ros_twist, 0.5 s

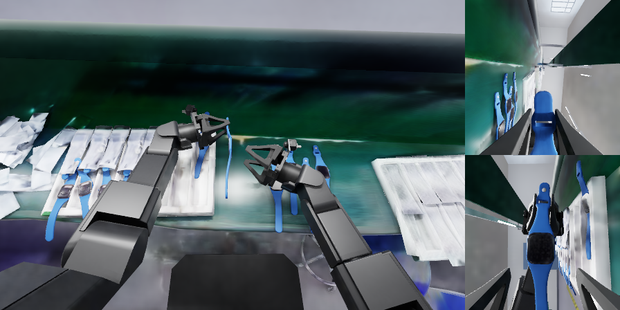R 496 -29 134, 47 88 0, 0 1 -100, 71. L 602 36 133, 28 -96 -2, 4 -1 100, 25. Base. Camera 220 24 625, 50 -1 -87, -1 -100 1

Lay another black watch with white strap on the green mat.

right_twist: {linear: {x: 0.007, y: 0.007, z: 0.001}, angular: {x: 0.00, y: 0.02, z: 0.01}}
right_gripper: {position: 0.072}
left_twist: {linear: {x: -0.001, y: -0.005, z: 0.001}, angular: {x: 0.00, y: 0.00, z: 0.00}}
left_gripper: {position: 0.000}
cmd_vel: {linear: {x: 0.000, y: 0.000}, angular: {z: 0.000}}
